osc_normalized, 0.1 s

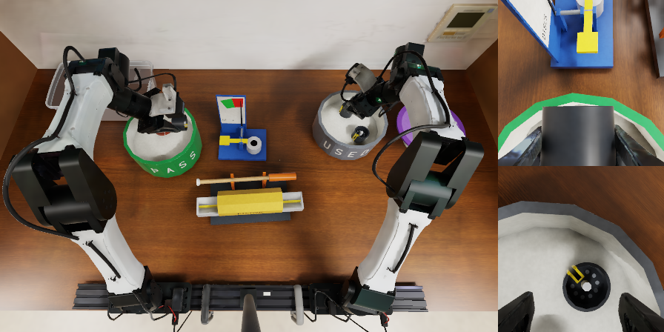R 538 -310 115, 41 29 -87, 71 -70 11, 58. L 429 201 172, 12 -59 -80, -99 -3 -13, 43. Camera 43 1 785, 39 1 -92, 1 -100 0

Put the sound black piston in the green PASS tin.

[0.006, 0.007, -0.039, 0.006, 0.013, 0.003, -0.29, -0.014, 0.012, -0.060, 0.001, 0.019, -0.004, 0.31]
